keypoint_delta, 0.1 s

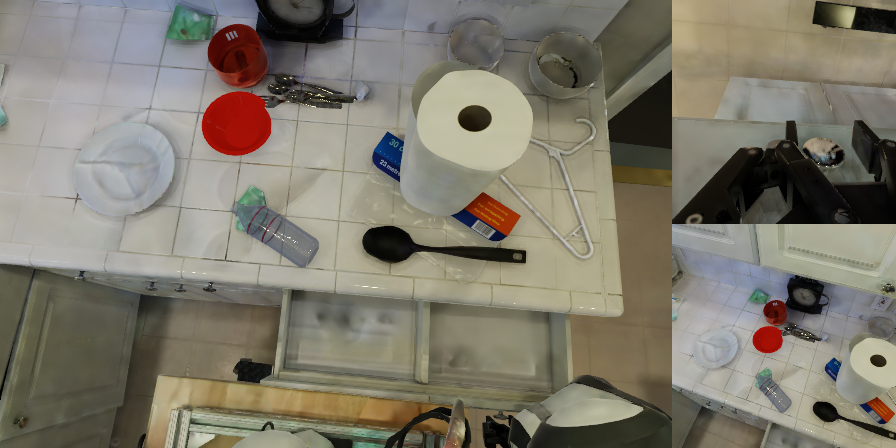R 354 1000 -170, -4 98 19, -100 -4 -1, 46. Camera 860, 0 97 26, 100 0 0

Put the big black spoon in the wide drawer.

R496487509512500482503505480
